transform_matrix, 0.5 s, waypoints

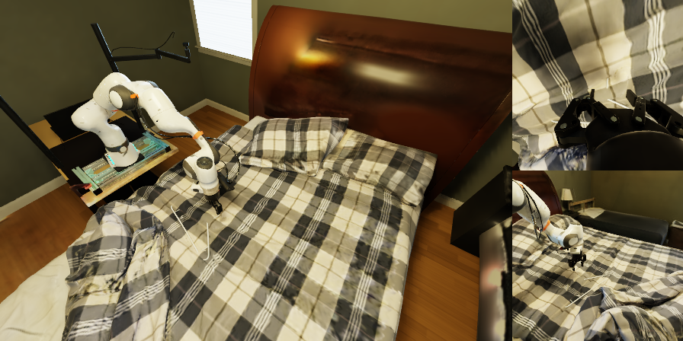R 661 116 92, -1 0 -100, 97 -24 -1, 73. Camera 1244 -251 1053, -44 54 -72, 78 63 0
matrix: 0.239 0.971 -0.009 0.661 0.971 -0.239 -0.001 0.116 -0.004 -0.008 -1.000 0.092; gripper: 0.073

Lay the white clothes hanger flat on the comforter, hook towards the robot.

matrix: 0.239 0.971 -0.002 0.662 0.971 -0.239 -0.005 0.116 -0.005 -0.001 -1.000 0.068; gripper: 0.060
